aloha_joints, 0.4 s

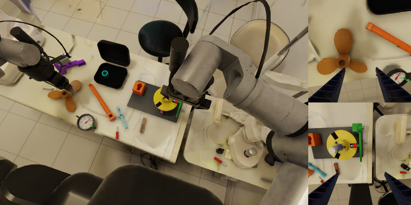R joints -105 -43 67 -92 -96 94 -12, 384 -42 225, 14 -1 -99, -4 -100 1, 102. L joints -38 95 -44 -82 104 72 99, 330 490 99, 5 -9 -99, -13 -99 8, 69. Camera 163 0 786, 32 10 -94, 31 -95 0
[-0.665, 1.663, -0.775, -1.430, 1.818, 1.262, 1.721, 0.66, -1.827, -0.747, 1.177, -1.605, -1.671, 1.647, -0.218, 0.99]

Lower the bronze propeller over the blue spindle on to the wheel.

[-0.670, 1.623, -0.814, -1.336, 1.723, 1.267, 1.660, 0.65, -1.855, -0.756, 1.210, -1.604, -1.688, 1.626, -0.221, 1.00]
